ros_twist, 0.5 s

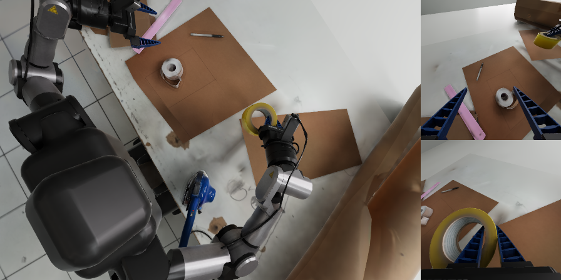R 548 -59 136, 43 61 -66, 71 -69 -17, 26. L 345 412 222, 76 -32 -57, -38 -92 1, 101. Camera 285 -51 933, 4 6 -100, 86 -51 0

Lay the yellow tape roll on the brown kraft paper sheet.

right_twist: {linear: {x: 0.087, y: 0.257, z: -0.134}, angular: {x: -0.20, y: -0.07, z: -0.35}}
right_gripper: {position: 0.000}
left_twist: {linear: {x: 0.000, y: 0.000, z: 0.000}, angular: {x: 0.00, y: 0.00, z: 0.00}}
left_gripper: {position: 0.101}
